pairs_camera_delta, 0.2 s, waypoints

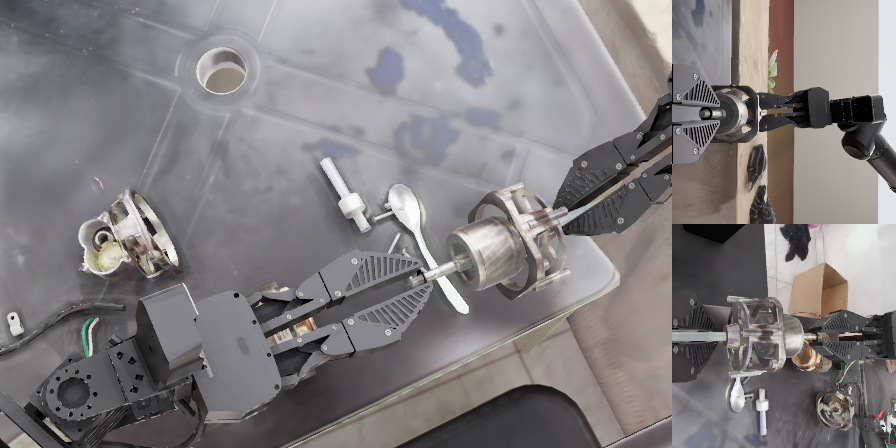R 190 -7 739, -63 53 56, -43 -84 32, 8. L 53 45 691, 89 -34 31, 42 88 -24, 13. Camera 821, 0 -25 -97

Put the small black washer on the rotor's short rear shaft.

R: position x=+0 y=+1 z=+1 rotation rx=+0.1 ry=+0.0 rz=-0.1 grip=-8 | L: position x=+12 y=-5 z=+4 rotation rx=+0.0 ry=-0.6 rz=+0.2 grip=-13
